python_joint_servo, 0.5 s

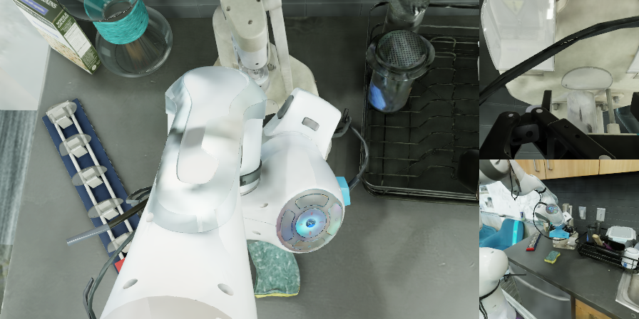R joints 27 17 -19 -123 104 171 -106, 651 45 106, 64 19 -75, -27 96 2, 82. Camera 323 -10 888, 31 11 -95, 3 -99 -10
arm.servo_j([0.472, 0.291, -0.328, -2.153, 1.818, 2.981, -1.846])
arm.gripper.move(0.082)

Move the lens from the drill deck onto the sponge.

arm.servo_j([0.477, 0.350, -0.332, -2.105, 1.879, 2.972, -1.914])
